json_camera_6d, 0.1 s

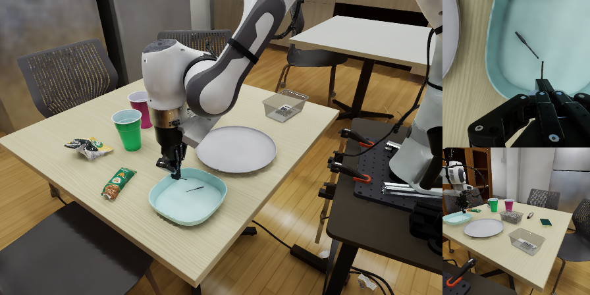R -122 72 810, 1 82 58, -35 55 -76, 3. Camera 583, -1 -82 -58
{"arm": {"position": [-0.122, 0.072, 0.810], "rotation": [0.937, 0.196, -0.288, -0.348, 0.545, -0.762], "gripper": 0.003}}

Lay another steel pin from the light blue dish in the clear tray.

{"arm": {"position": [-0.122, 0.071, 0.808], "rotation": [0.937, 0.195, -0.290, -0.350, 0.545, -0.762], "gripper": 0.000}}
